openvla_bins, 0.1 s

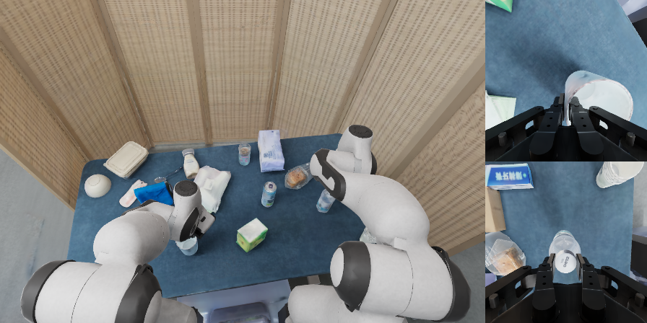R 349 105 1087, 1 60 80, 4 80 -60, 28. L -195 284 1106, -7 62 78, -54 63 -55, 5. Camera 1185, 1 -57 -82

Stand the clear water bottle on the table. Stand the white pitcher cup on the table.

129 140 132 128 128 128 0 128 130 131 127 128 128 1
